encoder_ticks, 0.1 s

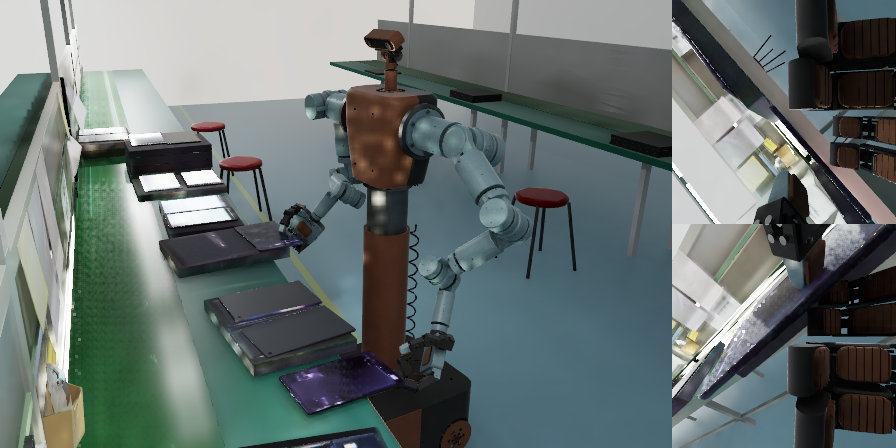R joints 87 -95 18 87 -35 -116 32, 266 -287 27, 93 38 0, -10 24 97, 6, tips -73 -82 100, -71 -104 107, -43 -98 93, -14 -82 62, 5 -92 52. L joints -107 -31 -17 97 12 -64 -54, 363 576 7, 85 -41 33, 43 18 -89, 41, tips -74 77 106, -77 126 112, -55 141 112, -12 83 63, 8 92 53. Torso joints 137. Base. Camera 1184 1665 858, -48 -81 -34, -86 51 0
3039,968,2248,3040,1646,731,2418,6,-73,-82,100,-71,-104,107,-43,-98,93,-14,-82,62,5,-92,52,831,1692,1855,3151,2189,1325,1428,41,-74,77,106,-77,126,112,-55,141,112,-12,83,63,8,92,53,137,0,0,2048

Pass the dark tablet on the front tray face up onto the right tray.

3040,968,2248,3038,1646,732,2418,0,-73,-82,100,-71,-103,107,-43,-98,93,-14,-82,62,5,-92,52,840,1684,1847,3121,2202,1332,1416,44,-74,78,105,-76,126,112,-55,141,112,-12,83,62,8,92,53,137,0,0,2048
